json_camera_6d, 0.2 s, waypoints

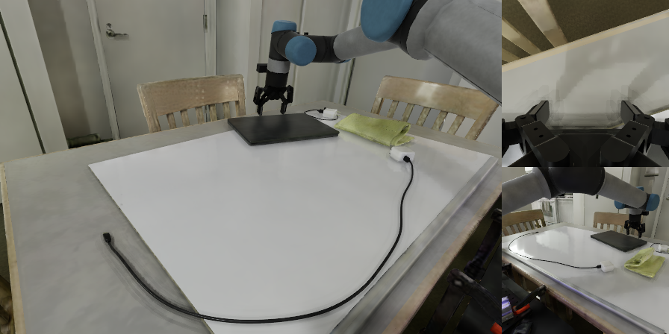R 76 -202 1020, -10 81 57, 93 -13 35, 85. Camera 307, 5 -89 -46
{"arm": {"position": [0.076, -0.202, 1.020], "rotation": [-0.360, -0.565, 0.742, 0.928, -0.132, 0.350], "gripper": 0.085}}

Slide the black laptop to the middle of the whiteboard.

{"arm": {"position": [0.076, -0.200, 1.021], "rotation": [-0.358, -0.567, 0.742, 0.928, -0.132, 0.348], "gripper": 0.085}}
